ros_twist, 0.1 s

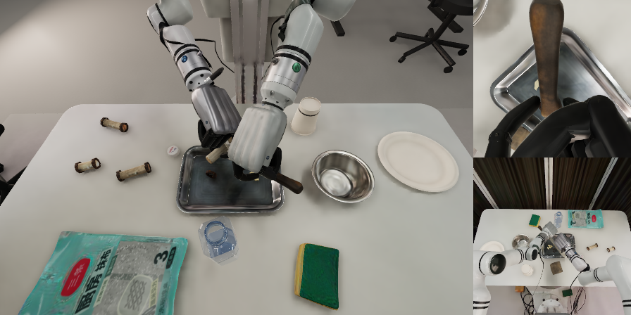R 474 -62 100, 9 5 -99, 66 75 10, 19, tips -32 95 115, -51 112 136, -39 71 78, -49 76 61, -64 78 50. L 521 32 110, -12 2 -99, 76 -64 -10, 23, tips 20 95 120, 42 117 141, 33 73 79, 47 77 69, 61 81 58. Camera 719 7 469, -53 -6 -84, -5 100 -4

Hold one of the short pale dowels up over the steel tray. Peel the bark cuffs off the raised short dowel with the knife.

right_twist: {linear: {x: 0.015, y: -0.027, z: 0.015}, angular: {x: 0.03, y: 0.04, z: 0.02}}
right_gripper: {position: 0.000}
right_thumb: {thumb_x: 0.000, thumb_y: 0.000, thumb_z: 0.000}
right_index: {index_x: 0.000, index_y: 0.000, index_z: 0.000}
right_middle: {middle_x: 0.000, middle_y: 0.000, middle_z: 0.000}
right_ring: {ring_x: 0.000, ring_y: 0.000, ring_z: 0.000}
right_little: {little_x: 0.000, little_y: 0.000, little_z: 0.000}
left_twist: {linear: {x: -0.007, y: 0.008, z: -0.002}, angular: {x: 0.00, y: 0.00, z: 0.00}}
left_gripper: {position: 0.000}
left_thumb: {thumb_x: 0.000, thumb_y: 0.000, thumb_z: 0.000}
left_index: {index_x: 0.000, index_y: 0.000, index_z: 0.000}
left_middle: {middle_x: 0.000, middle_y: 0.000, middle_z: 0.000}
left_ring: {ring_x: 0.000, ring_y: 0.000, ring_z: 0.000}
left_little: {little_x: 0.000, little_y: 0.000, little_z: 0.000}
